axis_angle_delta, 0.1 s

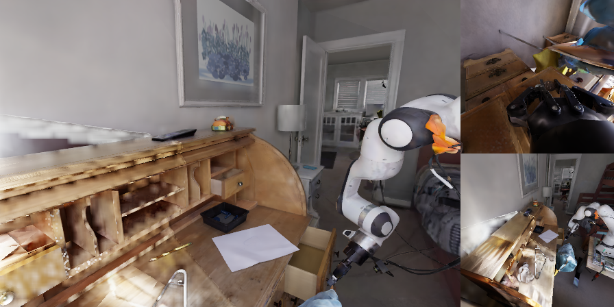R 477 -66 -110, 29 62 -73, -22 78 58, 33. Camera 167 679 543, 75 -63 -21, -64 -76 -1

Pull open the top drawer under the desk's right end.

position: -5.1 -1.6 0.0; rotation: -0.18 0.26 0.95 2.1; gripper: 0.0
